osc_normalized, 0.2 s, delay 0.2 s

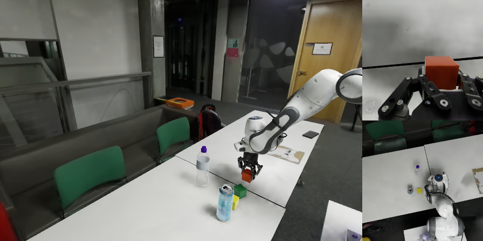R 525 -127 82, -3 -1 -100, -100 7 3, 50. Camera 217 803 748, 61 -71 -35, -75 -66 1

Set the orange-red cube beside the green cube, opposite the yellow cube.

[0.001, -0.001, -0.051, 0.000, 0.001, 0.029, 0.77]
